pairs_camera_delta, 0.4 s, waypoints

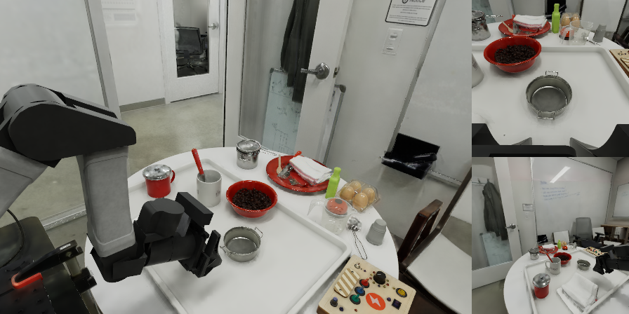R -60 233 647, 65 12 75, 67 37 -64, 52. Camera 590, 4 -87 -49

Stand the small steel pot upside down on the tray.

position x=+7 y=-22 z=-1 rotation rx=+4.4 ry=+2.4 rz=-2.1 grip=-1
